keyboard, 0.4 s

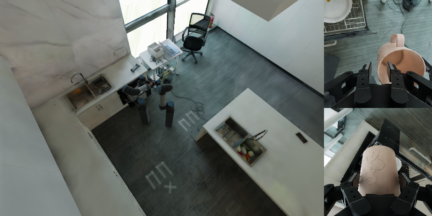R -191 2438 1725, -48 81 34, -29 22 -93, 74. L -257 2421 1711, 30 95 13, 80 -32 50, 30. Camera 2874, 0 89 45, 100 0 0

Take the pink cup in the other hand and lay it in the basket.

R> x39 L> f1
